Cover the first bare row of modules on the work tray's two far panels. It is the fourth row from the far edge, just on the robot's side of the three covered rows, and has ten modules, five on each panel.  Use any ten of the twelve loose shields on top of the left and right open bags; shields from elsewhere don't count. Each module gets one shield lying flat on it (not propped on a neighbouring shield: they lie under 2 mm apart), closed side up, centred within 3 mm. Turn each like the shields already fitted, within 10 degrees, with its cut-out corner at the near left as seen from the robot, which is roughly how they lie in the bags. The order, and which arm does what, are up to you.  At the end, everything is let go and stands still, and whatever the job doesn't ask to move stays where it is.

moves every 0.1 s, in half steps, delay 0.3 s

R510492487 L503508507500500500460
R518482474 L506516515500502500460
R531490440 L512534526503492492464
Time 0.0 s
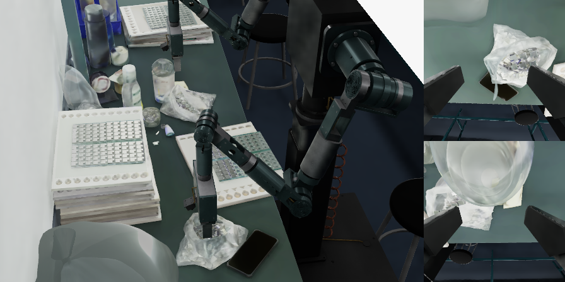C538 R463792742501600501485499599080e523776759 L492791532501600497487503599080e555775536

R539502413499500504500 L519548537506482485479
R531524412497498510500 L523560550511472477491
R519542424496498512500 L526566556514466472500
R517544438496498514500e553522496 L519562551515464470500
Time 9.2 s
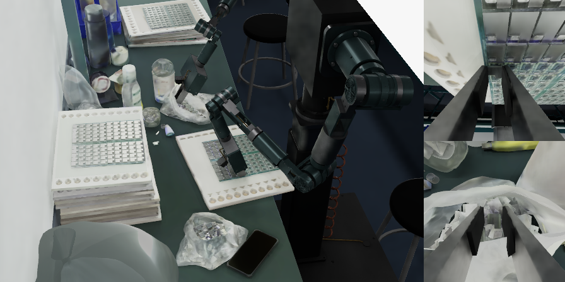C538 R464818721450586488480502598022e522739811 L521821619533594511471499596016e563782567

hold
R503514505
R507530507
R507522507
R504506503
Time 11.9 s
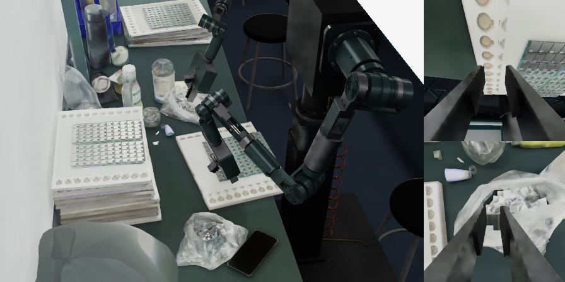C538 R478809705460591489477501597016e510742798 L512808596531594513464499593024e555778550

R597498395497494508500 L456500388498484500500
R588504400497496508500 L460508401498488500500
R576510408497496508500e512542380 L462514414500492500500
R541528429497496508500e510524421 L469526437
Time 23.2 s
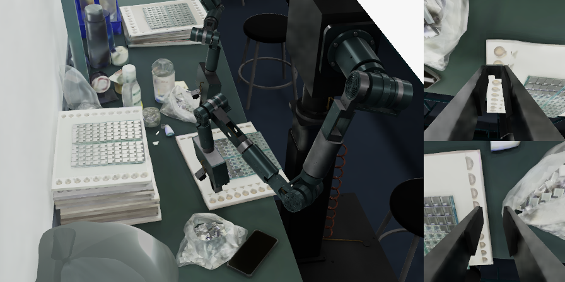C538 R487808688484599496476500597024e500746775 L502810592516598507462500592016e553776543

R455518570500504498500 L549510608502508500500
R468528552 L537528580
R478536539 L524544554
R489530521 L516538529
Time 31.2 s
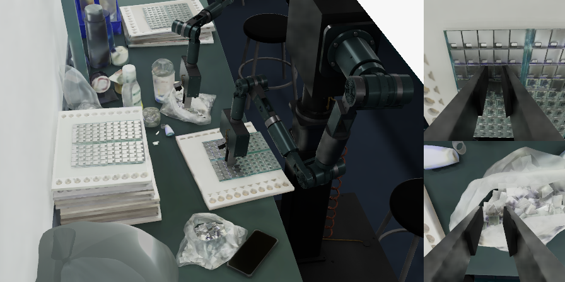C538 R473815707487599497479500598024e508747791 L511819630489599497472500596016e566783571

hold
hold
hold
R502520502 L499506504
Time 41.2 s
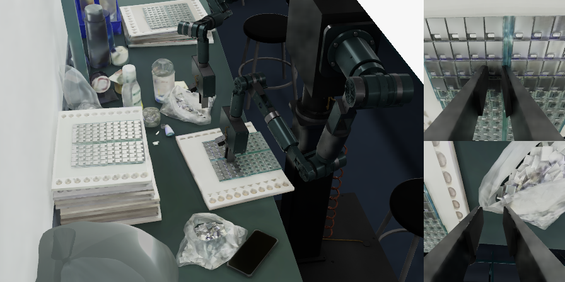C538 R489807697500600501472499596024e507755777 L511821637490599498472499596016e568782578

hold
hold
hold
hold
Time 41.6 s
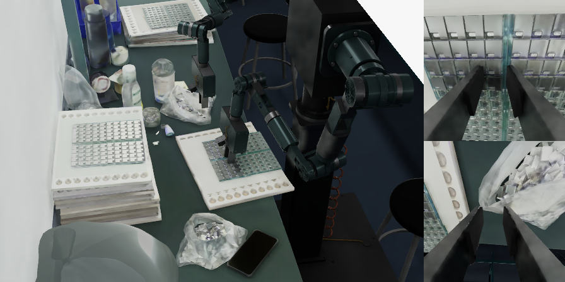C538 R489807697500600501472499596024e507755777 L511821638490600497472500596027e567782578

L500482500
L500466500
L493446477
L487434452502498500500
L477458412502494500500
L471488382500490500500
L469502368500486498500
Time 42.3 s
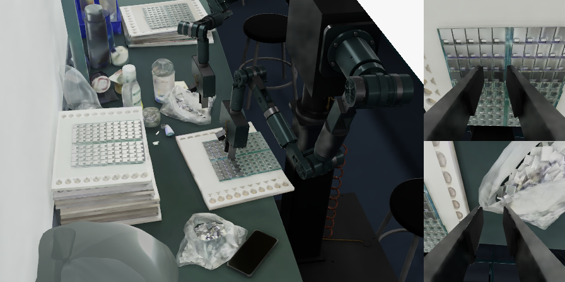C538 R489807697500600501472499596024e507755777 L511813634491600497471500596027e566781578

L469500368500484498500e497508415
L469500368500484498500e495504414
L467498368500484500500
L469498368500484500500
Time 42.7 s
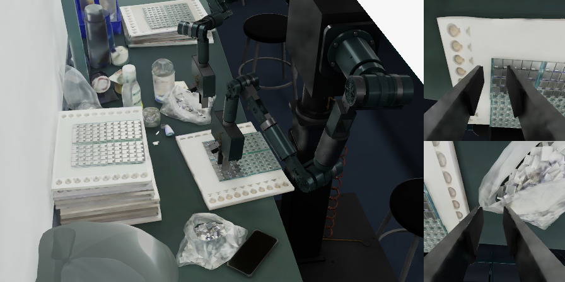C538 R489807697500600501472499596024e507755777 L505809610492600498464499593027e565783566

L469498368500486498500
L472504378500488498500
L474510391500490500500
L484526421
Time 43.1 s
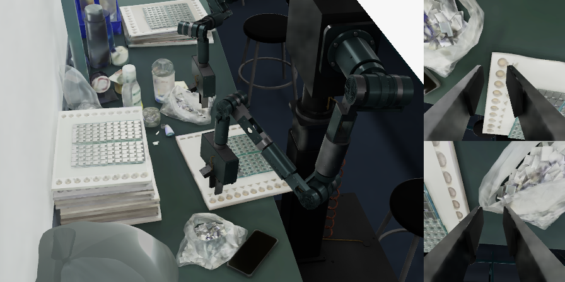C538 R489807697500600501472499596024e507755777 L499809583493600497454499589027e566783550

L490542446
L497538469e519504493
L499526480e514504502
L499514492
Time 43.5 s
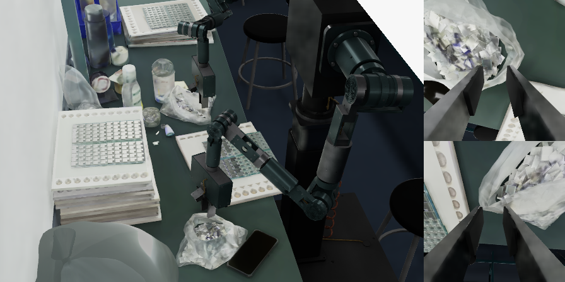C538 R489807697500600501472499596024e507755777 L494813563493600497449499586027e568782540

L501504496
hold
hold
L500520498
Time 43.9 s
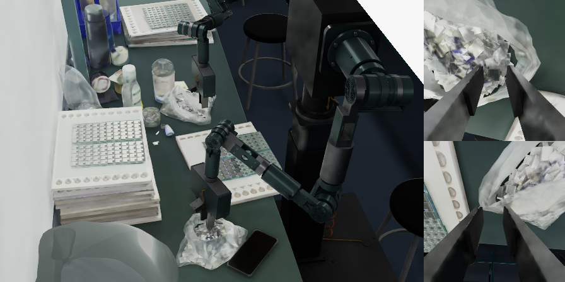C538 R489807697500600501472499596024e507755777 L493817560493600497449499586027e571783539

L499540494
L503528494
L503506496
hold
hold
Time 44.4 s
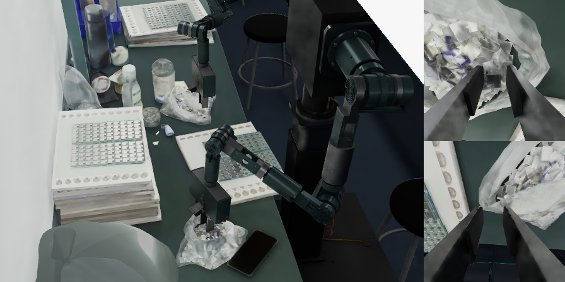C538 R489807697500600501472499596024e507755777 L493822560493600498449499586027e572783538

L500502500500500498484
L500500500500500498484
L500500500500500500493
L500500500500500500495
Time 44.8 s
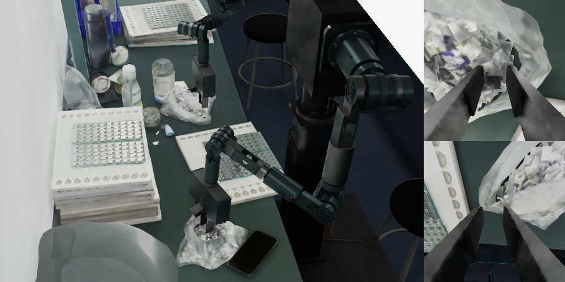C538 R489807697500600501472499596024e507755777 L493822560493600498449499586023e572783538

L500500500500500500495
L500500500500500500495
L496492497500500500505
L490482497
L488454500500502502500
L490430502500504502500
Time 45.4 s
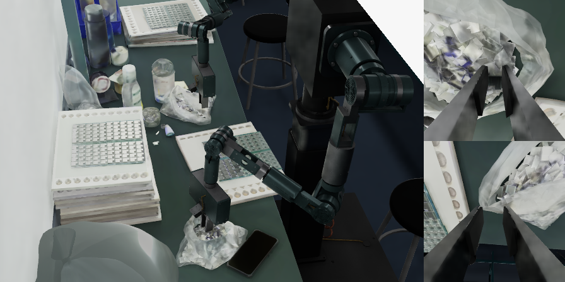C538 R489807697500600501472499596024e507755777 L493822559494600497449499586016e571783538

L502446555500506502500
L515468605500508502500
L527488629502512500500
L529498632502514500500e499508575
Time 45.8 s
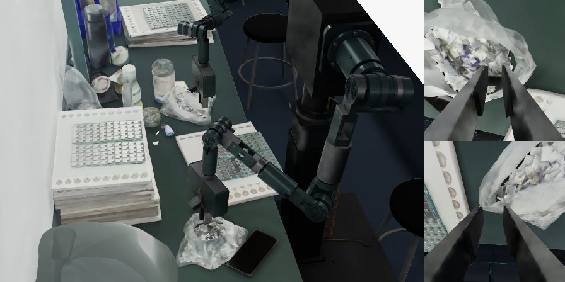C538 R489807697500600501472499596024e507755777 L492812560494600496450500587016e567782540

L531502634500514500500e497504572
L533502634500514500500
L531502632500514500500
L531502634500514498500
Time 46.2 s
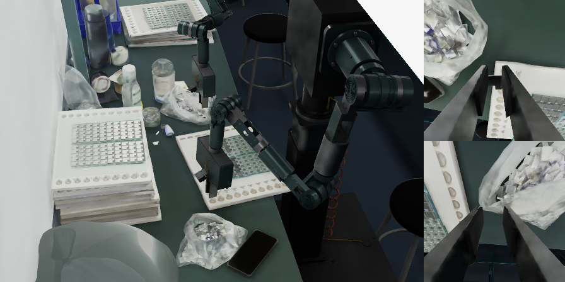C538 R489807697500600501472499596024e507755777 L497810586493600497458499591016e565783553

L531502634500512498500
L531500632502510500500e485484562
L529504620502508500500e484482552
L525510607500506500500
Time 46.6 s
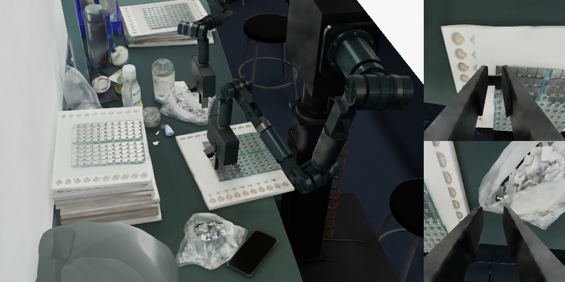C538 R489807697500600501472499596024e507755777 L504811614494600497467500594016e563782568

L517526577
L512540554
L508538527
L506526517
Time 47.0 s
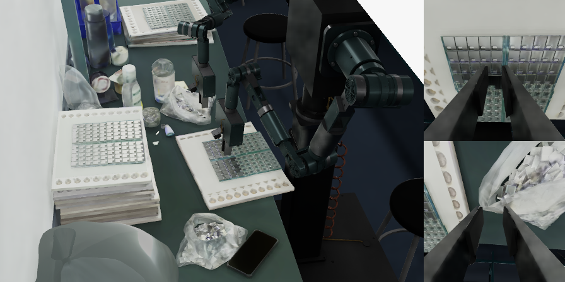C538 R489807697500600501472499596024e507755777 L509813638494600499472499596016e561779579

L503512509
hold
hold
hold
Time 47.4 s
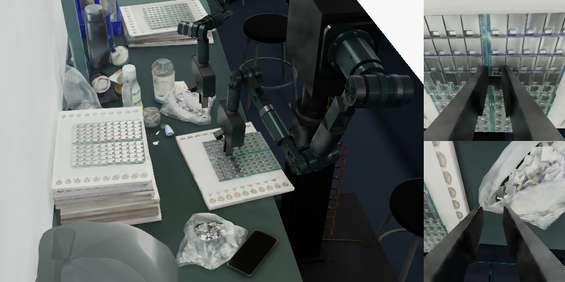C538 R489807697500600501472499596024e507755777 L510820644494600498472500596016e563779582

L500506502
L499514504
L500510502
hold
hold
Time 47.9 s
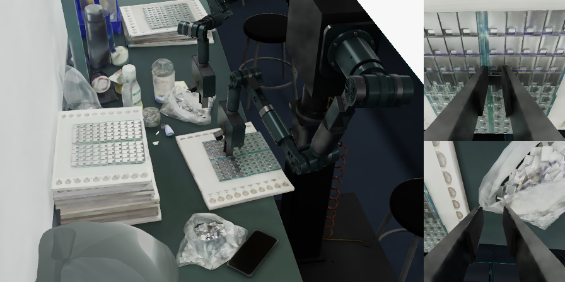C538 R489807697500600501472499596024e507755777 L510821644494600499472500596016e563779582

hold
L500500500498500502500
L500500500498498502500
hold
hold
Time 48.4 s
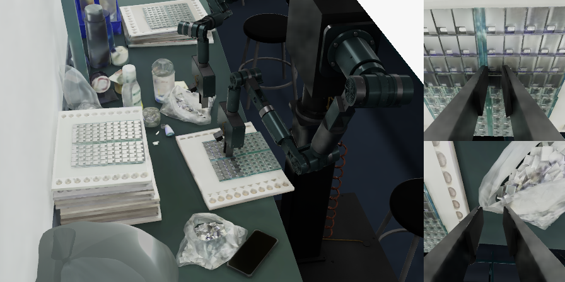C538 R489807697500600501472499596024e507755777 L510821645494600498472500596016e563779582

hold
hold
L502500498
L503500496498498500500
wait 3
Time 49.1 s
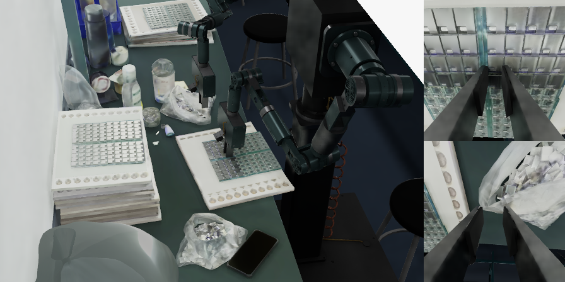C538 R489807697500600501472499596024e507755777 L511822644493600497471500596016e563779582

hold
L500500500
L500498502500496502500
hold
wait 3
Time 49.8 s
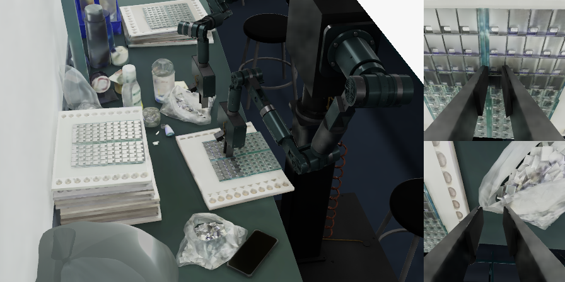C538 R489807697500600501472499596024e507755777 L511821644493600497469501595016e563779583

L498500500500500500514
L500500500500500500508
hold
hold
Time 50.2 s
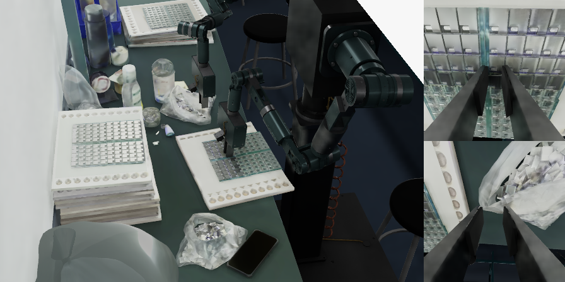C538 R489807697500600501472499596024e507755777 L511821644493600497469501595020e563779583

hold
hold
hold
L500482500501502496500
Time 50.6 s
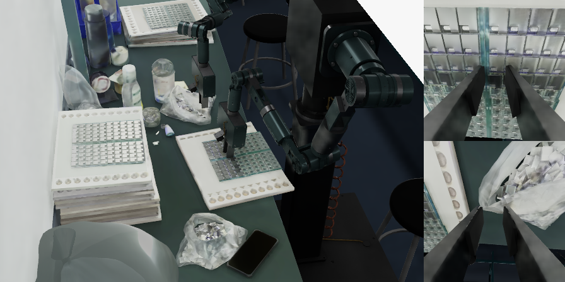C538 R489807697500600501472499596024e507755777 L511822644493600497469501595024e563779583

L500466500503504492500
L511452508505504493500
L525446510505504491500
L525462510505504495500
L521482509
L513494506
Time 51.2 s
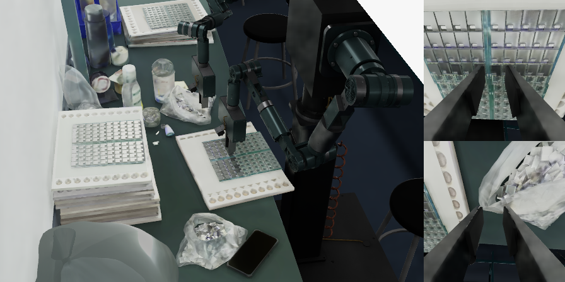C538 R489807697500600501472499596024e507755777 L513814645499600499471501596024e560777583

hold
hold
hold
hold
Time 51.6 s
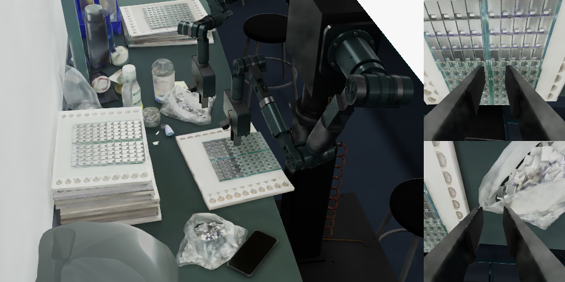C538 R489807697500600501472499596024e507755777 L517810647500600500473500596024e559776583

hold
hold
hold
hold
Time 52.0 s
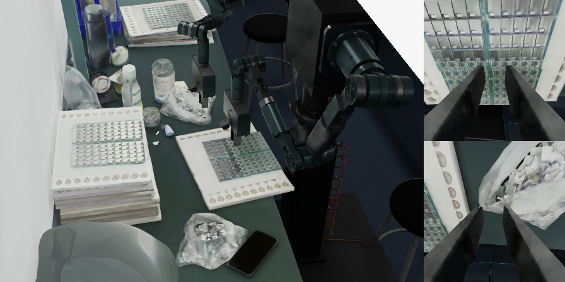C538 R489807697500600501472499596024e507755777 L517810647500600500473500596024e559776583

hold
hold
hold
hold
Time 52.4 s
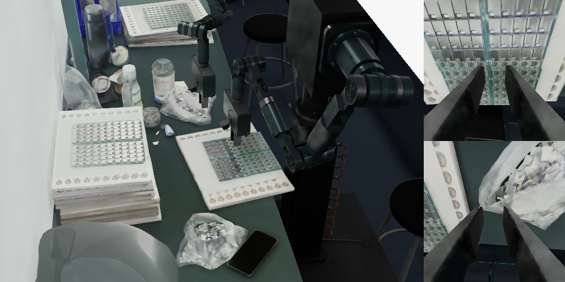C538 R489807697500600501472499596024e507755777 L517810647500600500473500596024e559776583

hold
hold
hold
hold
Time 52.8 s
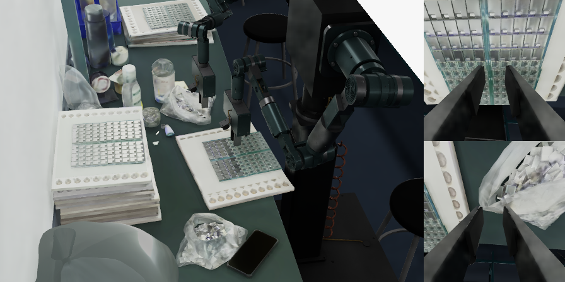C538 R489807697500600501472499596024e507755777 L517810647500600500473500596024e559776583

done
